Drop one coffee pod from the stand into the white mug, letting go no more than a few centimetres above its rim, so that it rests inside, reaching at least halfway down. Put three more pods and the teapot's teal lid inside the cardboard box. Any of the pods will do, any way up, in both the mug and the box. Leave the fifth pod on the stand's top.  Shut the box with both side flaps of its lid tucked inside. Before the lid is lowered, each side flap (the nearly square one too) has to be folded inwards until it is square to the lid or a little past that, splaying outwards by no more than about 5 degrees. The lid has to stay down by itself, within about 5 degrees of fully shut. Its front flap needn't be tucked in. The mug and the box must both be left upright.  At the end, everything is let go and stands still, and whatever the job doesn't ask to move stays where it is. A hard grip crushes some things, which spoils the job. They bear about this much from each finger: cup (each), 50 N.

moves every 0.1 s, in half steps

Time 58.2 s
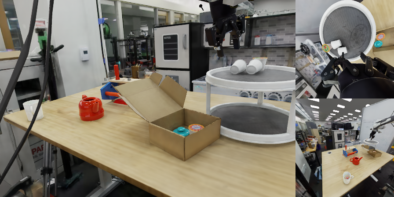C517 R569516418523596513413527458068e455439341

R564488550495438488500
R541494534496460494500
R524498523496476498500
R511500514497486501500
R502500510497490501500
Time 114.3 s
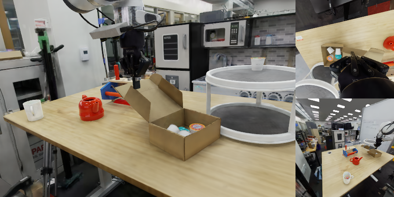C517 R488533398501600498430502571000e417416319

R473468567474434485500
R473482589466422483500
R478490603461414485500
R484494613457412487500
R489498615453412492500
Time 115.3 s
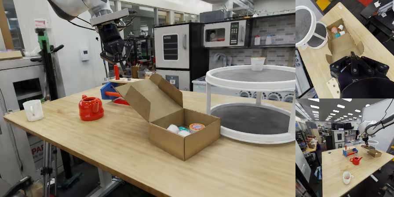C517 R476526431532587462408518465000e424427347

R493532617444432510500
R495556607450444511500
R502574581465462507500
R507582557478476504500
R511558537488488501500
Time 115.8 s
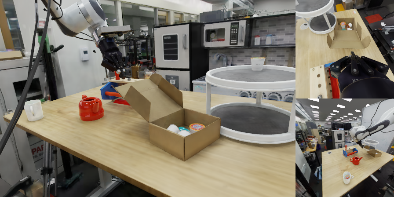C517 R473536444540578451422501437000e427442365

R511530523494494499500
R508506520
R507494517
R505494516
R503498513
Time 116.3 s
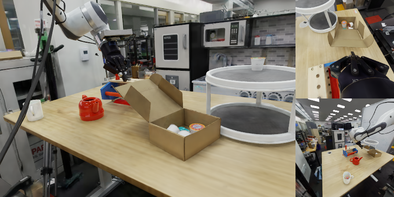C517 R474537446540577451423499436000e428445368

R502504510
R501506507
R502506505
R502502501
R503500499
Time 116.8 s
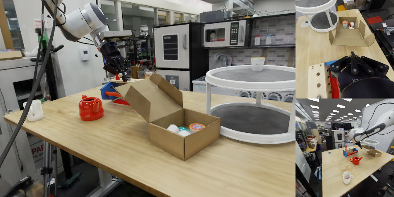C517 R474538447542576451424500435000e428446369

hold
hold
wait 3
R511514483
R524530470
R535544457
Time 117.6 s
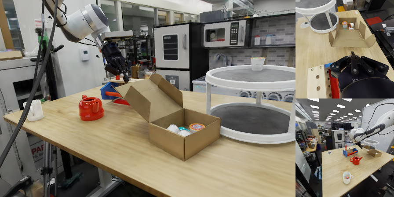C517 R476539445542576449423499436000e428446369

R539552453
R529540465
R516524477506496501500
R511488479506496501500
R513460473506496501500
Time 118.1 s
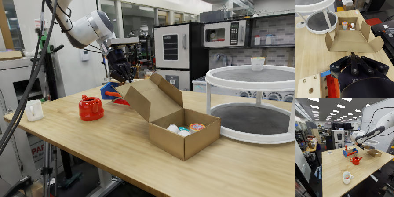C517 R481545440541575448423498436000e431446367

R523440462506496501500
R531432451506496501500
R541446436504496500500
R546464427
R545490424
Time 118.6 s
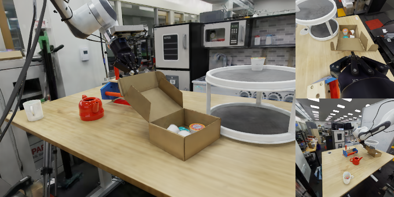C517 R489534433542575449423499436000e431439361

R545508428505496503500
R529514447505496503500
R513510466506496501500
R500506482506494501500
R493502492506494501500
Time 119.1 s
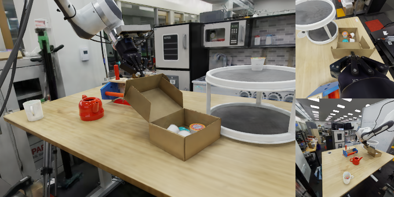C517 R494535426541575448423498437000e432436357

R481518506506494501500
R471534521506496501500
R459554533
R453572546
R469584531
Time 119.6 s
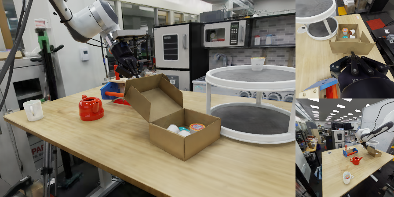C517 R488540429542576450425498434000e431437359

R489590517
R512582499
R527572487504504497500
R522550487505504498500
R513532491505504498500
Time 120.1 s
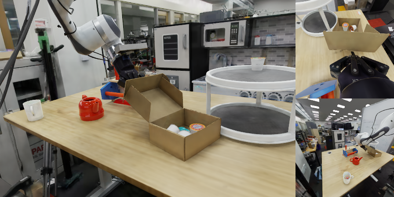C517 R490552429542576450425497434000e433441362

R513500488505504498500
R515474483505504498500
R520454474505502498500
R523436467
R526430457
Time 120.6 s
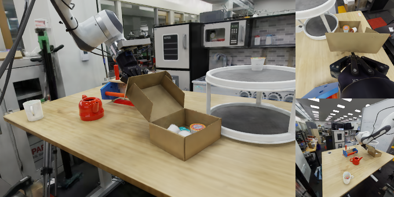C517 R494546427542576451424500435000e433438359

R525428450
R530432437
R534436428
R551444407
R566450390
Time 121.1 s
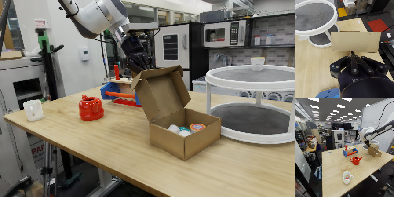C517 R503534418542576451424500435000e432431351

R580472377
R586492373
R584524377
R580548381
R568576395
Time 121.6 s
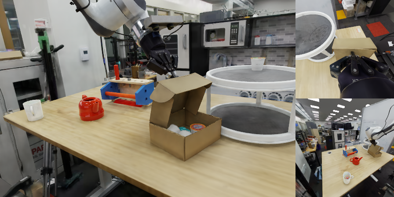C517 R521534396542576449423499436000e434427342

R559594409
R540600433
R530600453
R519596471
R514590485
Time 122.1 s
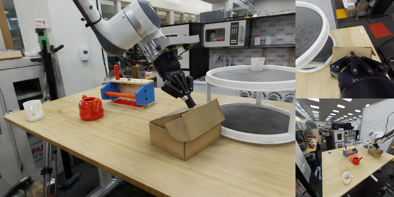C517 R529549383542576450425497434000e439428341

R507566495505502498500
R504542500506504496500
R501524503506504496500
R503512504506504496500
R502510505506504496500
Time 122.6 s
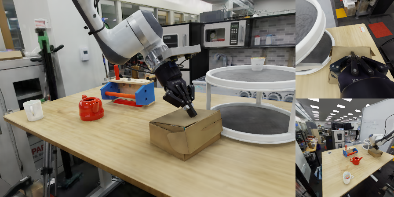C517 R530555382542576450425498434000e441431343

R502510505506504496500
R501510503
R500510500
R498508499
R498506499
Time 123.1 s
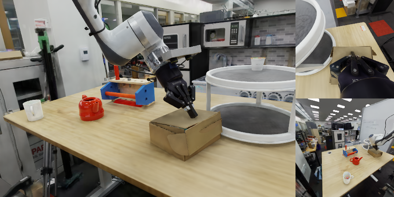C517 R530556382542576451424500435000e442431343

R497502501
hold
R498506499
R499512497
R502520496
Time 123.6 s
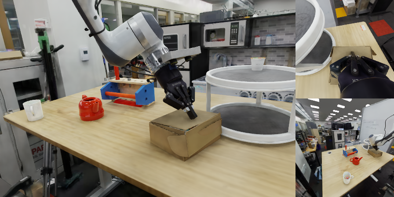C517 R530557382542576451424500435000e442431343

R502524496
R503518499
R503510499
R503502499
hold
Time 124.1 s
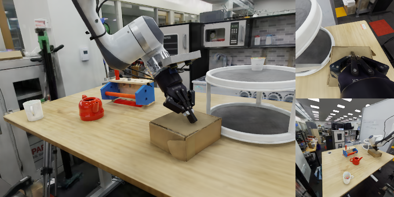C517 R530559382542577451424500435000e443432344

hold
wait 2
R495484511500500500540
R486468520500500500540
R476434530500500500540
R469402536499500502540
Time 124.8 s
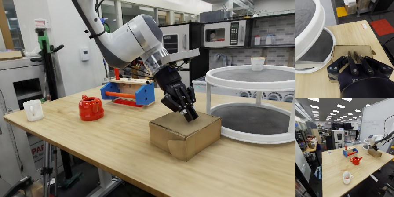C517 R529557385543577453425502434024e442431343

R467378526497502501540
R468366515496502504540
R471384504495500506540
R475404496495500506534
R477440493494500508525
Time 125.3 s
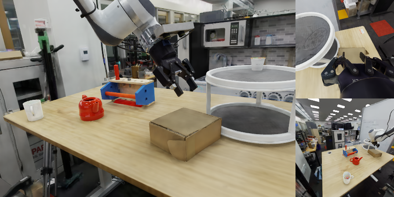C517 R528538389545576453424505435068e435426339

R477466493494500508517
R477484493494500508508
R479490494494502508500
R479490494494502508500
R479490494494502508500
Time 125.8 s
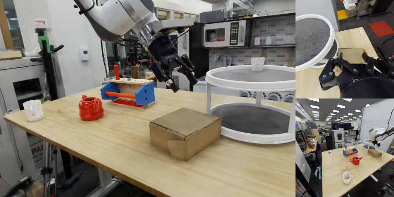C517 R527536388544576452424503435080e434425338

R484488496496500507500
R489488499
R496488498
R501492498
hold
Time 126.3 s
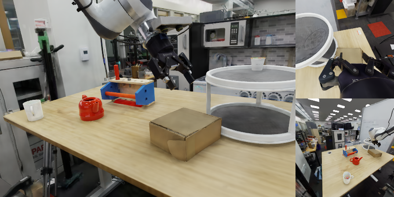C517 R525534388542577451424500435080e433424337

hold
R503504499
R503504499
R503504499
R502504501
R501504503
R501504503
R501504503
R501504503
R501504503
R501504503
R501504503
hold
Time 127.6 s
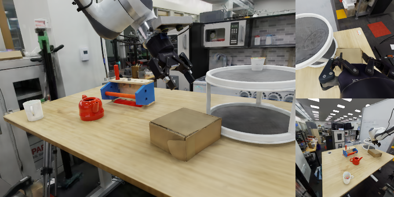C517 R525534388542577451424500435080e433424337

hold
hold
hold
hold
hold
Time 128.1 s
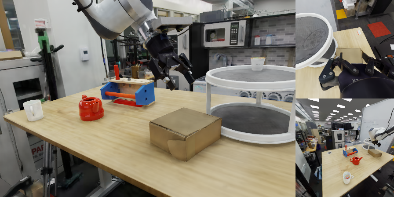C517 R525535388542577451424500435080e433425337

hold
hold
hold
hold
hold
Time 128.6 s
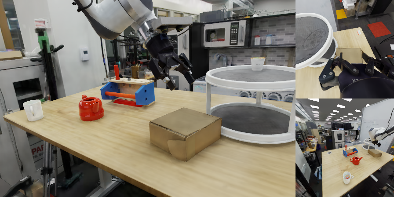C517 R525535388542577451424500435080e433425337

done
